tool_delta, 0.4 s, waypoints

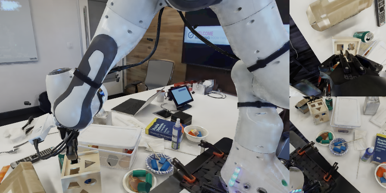R -251 448 551, -1 100 10, -29 -9 95, 18. Camera 632, 1 33 94, 100 -3 0

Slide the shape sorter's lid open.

R505509505498502497501
